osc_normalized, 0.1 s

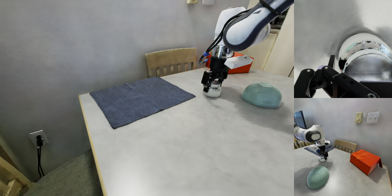R 662 41 22, 0 0 -100, 0 100 0, 88. Camera 267 632 343, 76 -42 -50, -49 -87 -1

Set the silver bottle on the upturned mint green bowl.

[0.000, 0.000, 0.000, 0.000, 0.000, 0.000, -0.95]
